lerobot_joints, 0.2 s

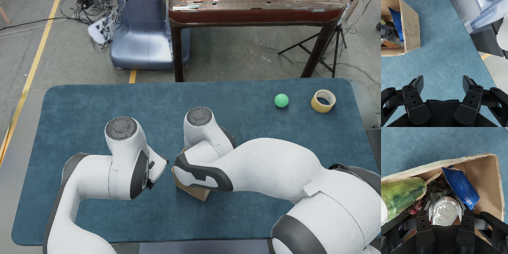R joints 11 3 22 -141 -1 144 123, 400 11 136, 0 0 -100, -72 70 0, 43. L joints 1 -44 -14 -162 -11 118 72, 300 184 257, 0 0 -100, -86 51 0, 65. Camera -25 27 1166, 49 1 -87, 0 -100 -1
{"right_j1.pos": 11.1, "right_j2.pos": 2.8, "right_j3.pos": 21.7, "right_j4.pos": -141.2, "right_j5.pos": -1.3, "right_j6.pos": 143.6, "right_j7.pos": 123.1, "right_grip.pos": 50, "left_j1.pos": 1.1, "left_j2.pos": -44.3, "left_j3.pos": -13.5, "left_j4.pos": -162.0, "left_j5.pos": -10.5, "left_j6.pos": 118.2, "left_j7.pos": 72.2, "left_grip.pos": 77}

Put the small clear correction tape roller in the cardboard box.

{"right_j1.pos": 11.1, "right_j2.pos": 2.2, "right_j3.pos": 21.6, "right_j4.pos": -142.2, "right_j5.pos": -1.4, "right_j6.pos": 144.3, "right_j7.pos": 123.1, "right_grip.pos": 35, "left_j1.pos": 1.1, "left_j2.pos": -44.3, "left_j3.pos": -13.5, "left_j4.pos": -162.0, "left_j5.pos": -10.5, "left_j6.pos": 118.2, "left_j7.pos": 72.2, "left_grip.pos": 77}
